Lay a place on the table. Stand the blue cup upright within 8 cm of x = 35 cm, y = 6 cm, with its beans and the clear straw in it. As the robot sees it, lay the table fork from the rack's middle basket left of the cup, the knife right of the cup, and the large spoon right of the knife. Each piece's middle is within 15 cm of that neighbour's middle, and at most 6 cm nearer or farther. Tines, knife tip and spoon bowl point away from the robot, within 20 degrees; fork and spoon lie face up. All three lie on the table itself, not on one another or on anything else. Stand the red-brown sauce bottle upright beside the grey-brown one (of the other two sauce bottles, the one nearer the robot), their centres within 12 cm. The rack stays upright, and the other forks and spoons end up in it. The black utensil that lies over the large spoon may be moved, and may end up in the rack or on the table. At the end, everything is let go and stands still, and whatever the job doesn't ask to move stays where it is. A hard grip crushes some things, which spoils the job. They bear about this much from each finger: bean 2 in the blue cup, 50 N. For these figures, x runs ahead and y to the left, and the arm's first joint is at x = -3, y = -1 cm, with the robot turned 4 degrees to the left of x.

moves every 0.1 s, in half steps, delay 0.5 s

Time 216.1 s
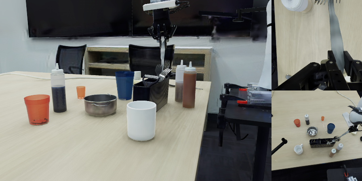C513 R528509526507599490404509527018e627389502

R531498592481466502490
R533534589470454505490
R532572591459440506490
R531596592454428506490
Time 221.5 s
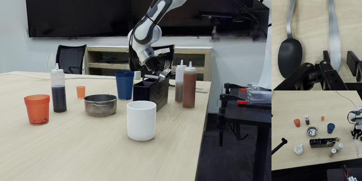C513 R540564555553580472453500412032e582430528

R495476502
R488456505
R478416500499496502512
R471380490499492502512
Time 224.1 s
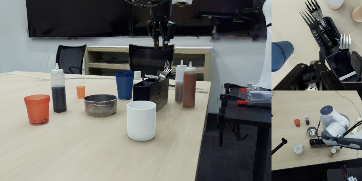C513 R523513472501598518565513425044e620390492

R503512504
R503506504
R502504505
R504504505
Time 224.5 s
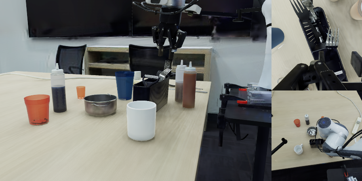C513 R526520468496598519572516432044e621390490

R505504503
R504502502
hold
hold
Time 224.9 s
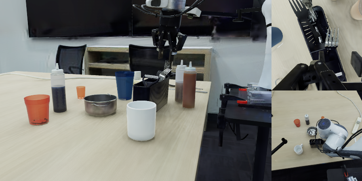C513 R525521468495598519572517433044e620391490

R499496502
R500496500
hold
hold
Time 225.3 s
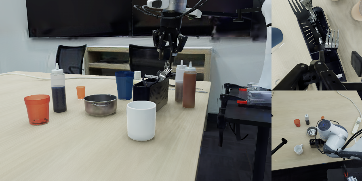C513 R526522468494598520572518433044e620391490

R500496500
hold
hold
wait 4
R498516504
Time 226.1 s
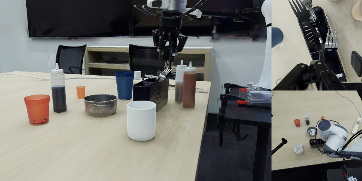C513 R526522468494598520572518433044e620391490

R495530506
R490548511
R486564509
R486574509
R489580508
R492570507
R495558504
R496538500
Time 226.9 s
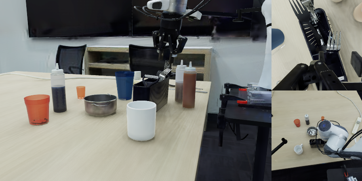C513 R526525470494598521572519433044e618391491

R495522497
R493512496
R493510496
R495510497
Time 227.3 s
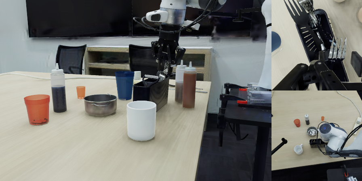C513 R525534472494598521572518433044e613393491

R496508498
R496506500500500500460
R495502502500500500460
R495500502500500500460
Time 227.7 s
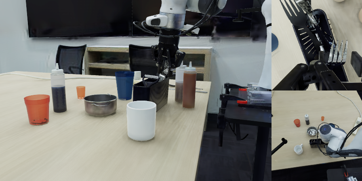C513 R525536471494598520572518433044e611394491

R496498500500500500469
R496500498500500500474
R496500498500500500474
R496500498500500500474
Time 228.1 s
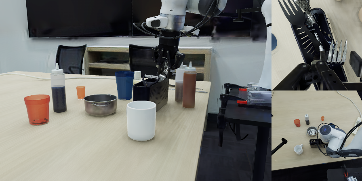C513 R525537471494598520572518433031e610395491

hold
hold
hold
hold
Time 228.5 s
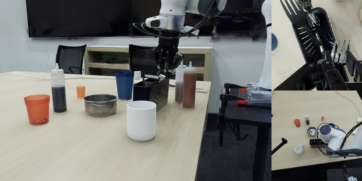C513 R525537471494598520572518433027e610395492

hold
R511484501
R521468502
R533442506
R545418509
R555390519
R564374528
R568360537
R570352543
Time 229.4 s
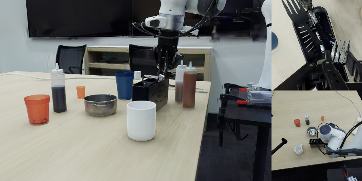C513 R524536471494598520572518433027e612394491

R570352543500506491490
R570354543499512484490
R569358540498528470490
R563358535497542458490
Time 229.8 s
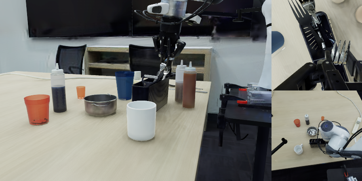C513 R527521472493598520571519432027e623390491

R555362528494552450490
R546366524492558446490
R546400533491562444490
R544434541490564441490
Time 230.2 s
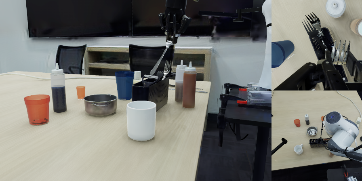C513 R534500479500597522566516427027e638387491

R549482561490570436490
R555514576489572434490
R560532585490576432490
R562536586490576432490
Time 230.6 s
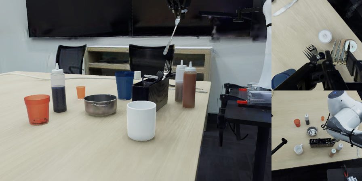C513 R543479486528594519546504411027e637387492

R555546576490572436490
R547556562490568441490
R532588534491556452490
R519614512492544460490
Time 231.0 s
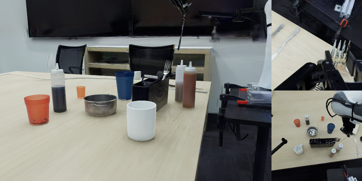C513 R551479500559581502511494401027e623390497

R505636489491534469490
R493654478494528477490
R486646475495522484490
R485632477496520487490
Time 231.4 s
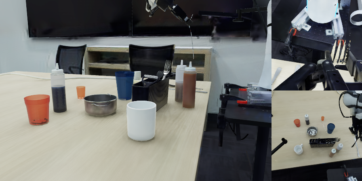C513 R559490515576561476473495404027e608397507

R486594479496518491490
R484562483494516495490
R483526485495512497490
R483502485496510500490
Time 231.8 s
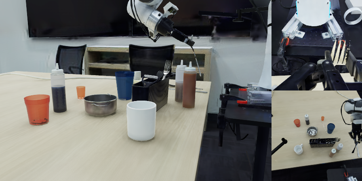C513 R561513516580549465460499408026e596407514

R485488486496508503490
R489482483496508503490
R491482482496506503490
R494484481496506503490
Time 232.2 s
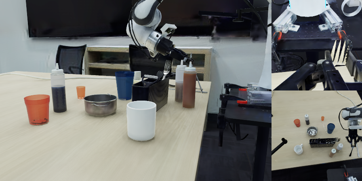C513 R561528515581544461456501410026e587415517

R497484485497506501490
R500484491
R503486495
R506490496
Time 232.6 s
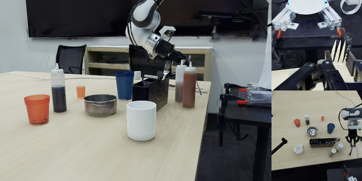C513 R560529515580544460455501411026e586417518

R508494497
R508498497
R506500496
R505500498
